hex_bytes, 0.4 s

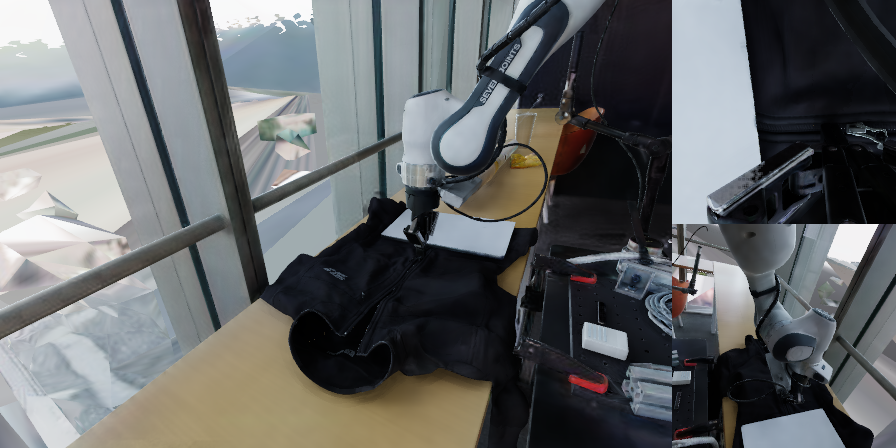R 163 391 669, 0 100 0, -59 -1 -81, 0. Camera 418, -4 41 91, 100 9 0

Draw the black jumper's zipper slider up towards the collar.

80D9FA802800800800FEF
